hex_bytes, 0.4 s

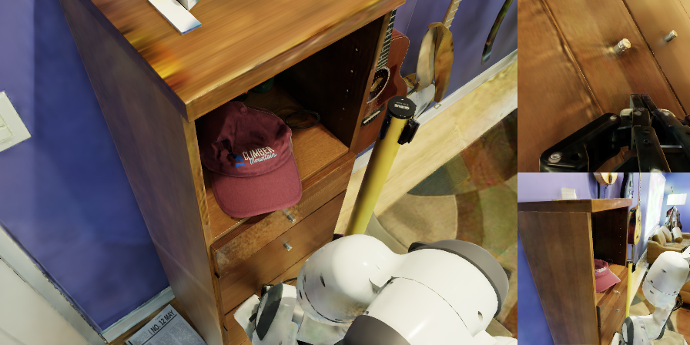R 25 1154 409, -6 74 67, -3 67 -74, 1. Camera 764, 1 83 56, 100 -1 0

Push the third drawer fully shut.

7FB7FF7FD800807806FFF
